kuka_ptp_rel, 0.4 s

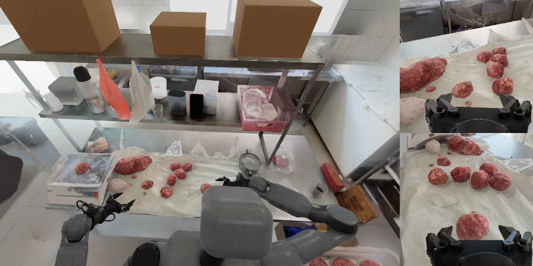R joints 31 22 -81 116 70 -20 -19, 443 -38 89, 27 74 -62, 94 -35 0, 88. L joints 133 -48 -113 -124 -53 35 49, 303 439 193, 76 -33 -56, -40 -92 -1, 89. Camera -116 35 1145, 70 2 -72, 5 -100 1

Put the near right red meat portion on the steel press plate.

R: PTP_REL {A1 -0.61, A2 -0.67, A3 -0.57, A4 0.17, A5 -0.96, A6 0.93, A7 -0.06}
R: GRIP(89.2)
